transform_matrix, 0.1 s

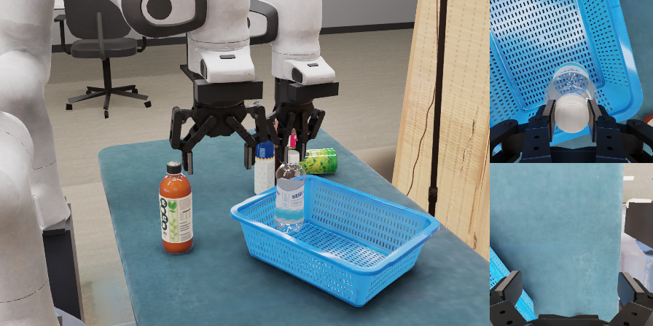R 328 -249 302, -1 2 -100, -100 -1 1, 85. L 516 -38 225, -2 -1 -100, -97 -24 2, 28. Camera 153 -1136 684, 22 90 -38, 97 -24 0
right matrix: 0.005 -1.000 -0.013 0.328 -1.000 -0.005 0.016 -0.249 -0.016 0.013 -1.000 0.302; gripper: 0.085
left matrix: 0.236 -0.972 -0.019 0.516 -0.972 -0.235 -0.014 -0.038 0.009 0.021 -1.000 0.225; gripper: 0.028

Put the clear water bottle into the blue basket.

left matrix: 0.237 -0.972 -0.009 0.519 -0.972 -0.236 -0.011 -0.037 0.008 0.011 -1.000 0.214; gripper: 0.000
